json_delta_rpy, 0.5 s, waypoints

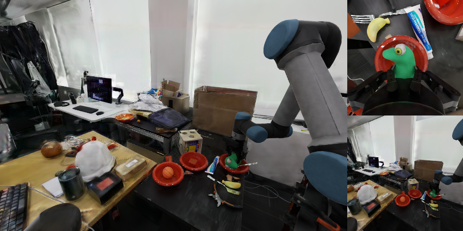R 441 -158 68, 0 0 -100, 98 -19 0, 48. Camera 183 591 621, 69 -62 -36, -66 -75 2

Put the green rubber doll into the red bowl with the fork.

{"arm": {"position": {"x": 0.7, "y": -0.6, "z": -3.6}, "rotation": {"roll": -0.1, "pitch": -0.3, "yaw": 0.4}, "grip": 1.00}}
